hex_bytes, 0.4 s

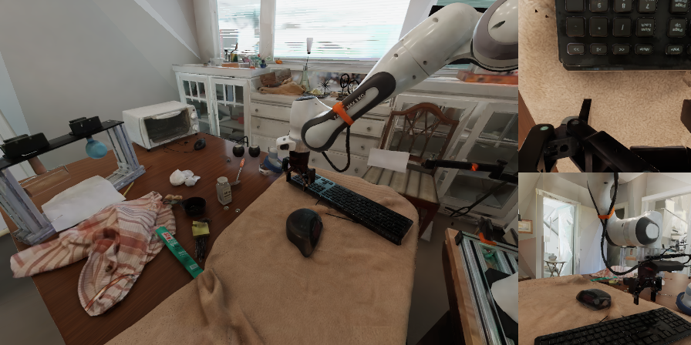R 149 497 695, 0 100 0, 66 0 -75, 84. Camera 544, 0 53 85, 100 0 0

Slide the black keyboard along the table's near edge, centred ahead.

80380694E8008008000B1
